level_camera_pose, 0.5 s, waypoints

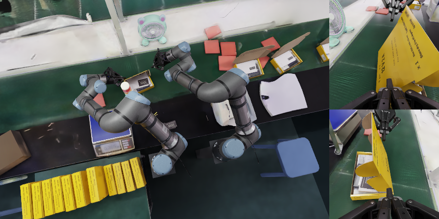R -76 1310 669, -72 69 -11, -33 -20 92, 0. L -291 1342 589, 69 64 33, 43 0 -90, 0. Camera 1485, 1 97 25, 100 -1 0
R481828417428569489467480592000 L427835397569564533543500410000

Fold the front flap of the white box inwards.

R484832410426567492465472589000 L432840391
